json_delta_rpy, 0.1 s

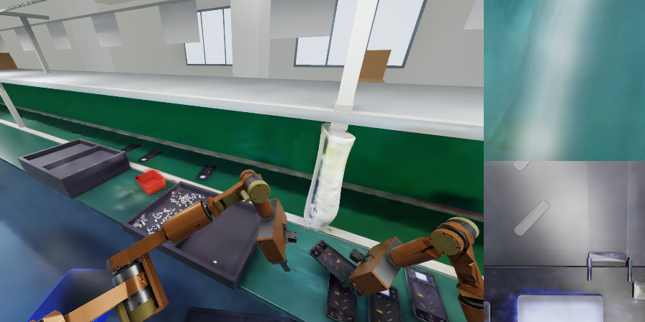R 558 -319 71, 33 26 -91, 63 -78 0, 79. L 594 -126 122, -9 -41 -91, -97 24 -1, 84. Base. Camera 201 2 660, 88 1 -48, 0 -100 -2

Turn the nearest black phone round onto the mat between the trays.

{"right": {"position": {"x": -0.2, "y": 7.7, "z": 0.3}, "rotation": {"roll": 0.4, "pitch": -0.4, "yaw": 6.5}, "grip": 0.81}, "left": {"position": {"x": -0.9, "y": -14.1, "z": -5.5}, "rotation": {"roll": 0.0, "pitch": 0.0, "yaw": -1.2}}}
